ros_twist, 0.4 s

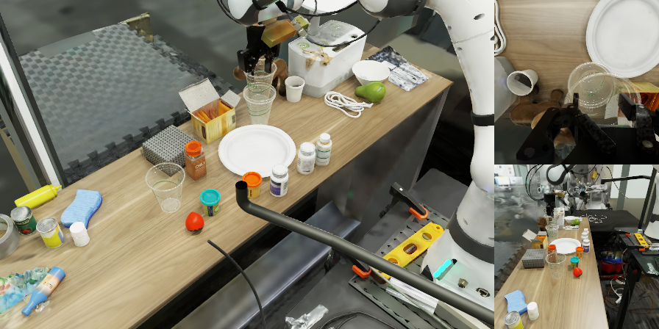R 701 -93 175, -2 0 -100, 0 100 0, 57. Camera -88 680 912, 52 -48 -70, -68 -73 0

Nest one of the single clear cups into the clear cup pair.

twist: {linear: {x: 0.002, y: 0.000, z: -0.077}, angular: {x: 0.00, y: 0.00, z: 0.00}}
gripper: {position: 0.057}
